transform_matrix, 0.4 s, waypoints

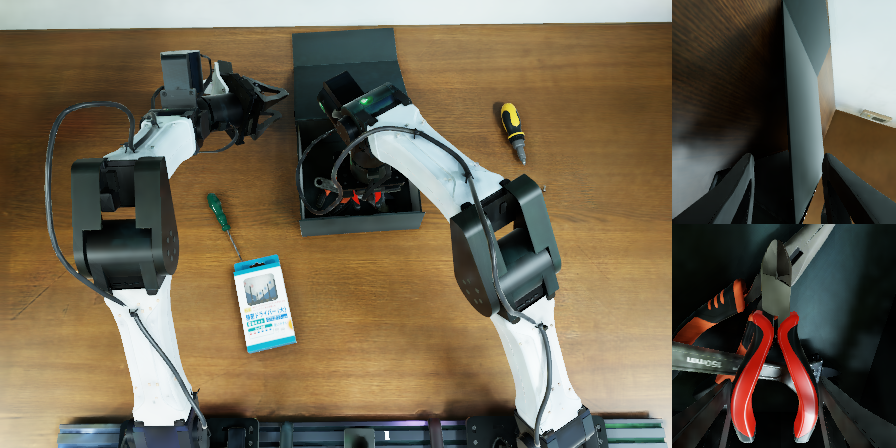R 396 -14 48, 3 -1 -100, 11 -99 1, 52. L 546 135 70, 45 -75 -48, 39 -32 86, 41. Camera 23 36 903, 34 0 -94, -1 -100 0
right matrix: 0.993 0.110 0.029 0.396 0.111 -0.994 -0.008 -0.014 0.028 0.011 -1.000 0.048; gripper: 0.052
left matrix: 0.803 0.393 0.448 0.546 0.576 -0.320 -0.752 0.135 -0.151 0.862 -0.484 0.070; gripper: 0.041

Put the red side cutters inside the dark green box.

right matrix: 0.994 0.090 0.063 0.404 0.090 -0.996 -0.006 -0.013 0.063 0.012 -0.998 0.053; gripper: 0.011
left matrix: 0.802 0.393 0.449 0.547 0.577 -0.321 -0.751 0.136 -0.151 0.862 -0.484 0.070
